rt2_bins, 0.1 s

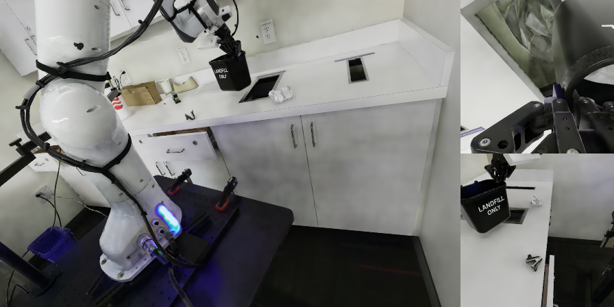R 764 118 185, 42 -10 -90, 30 95 3, 8. Camera -161 -500 374, 62 59 -51, 52 -80 -30

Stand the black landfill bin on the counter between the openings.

0 130 117 128 128 128 132 255
